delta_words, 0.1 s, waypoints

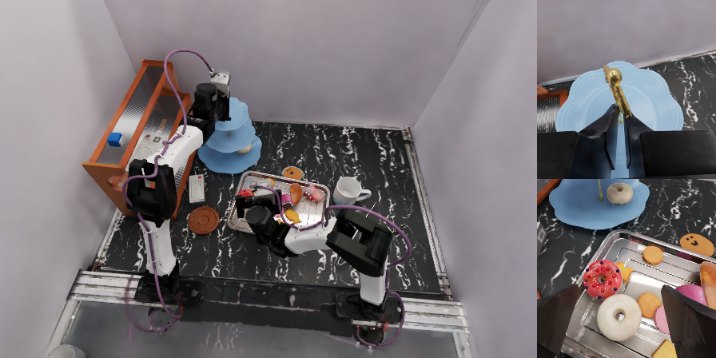R -18 858 501, -16 20 97, 99 0 17, 90. L -131 726 790, 23 33 92, 97 0 -25, 7. Camera 973, 2 83 56, 100 -2 0

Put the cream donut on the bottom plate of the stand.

R right 3 down 24 near 25 tipnear 1 cw 3 tipright 1 open 1 L left 1 away 1 tipaway 0 close 5
